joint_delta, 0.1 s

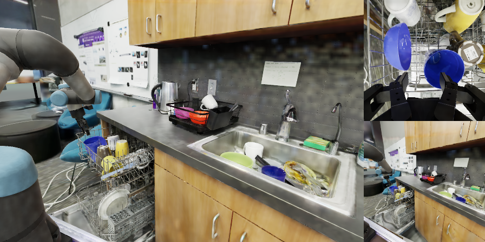R joints -147 -38 68 -124 -103 57, 620 499 632, 18 -15 -97, -42 -91 6, 52. Camera -139 -396 1021, 90 32 -28, 35 -94 4

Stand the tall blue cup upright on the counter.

R494511506481506495478
